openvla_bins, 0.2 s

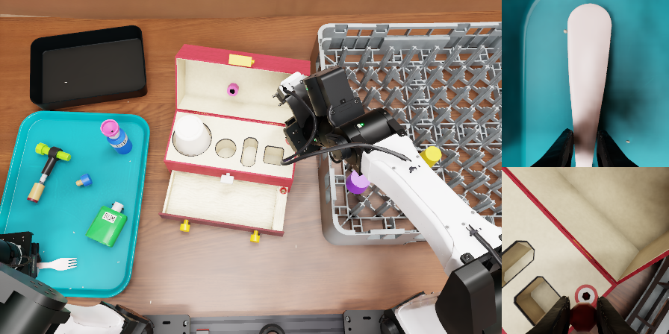R 84 -79 809, -33 -14 93, 79 -58 20, 15. L -444 203 862, 1 33 94, -12 -93 33, 14. Camera 907, 1 -33 -94

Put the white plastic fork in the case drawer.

128 129 132 128 128 128 25 128 128 128 128 128 128 28
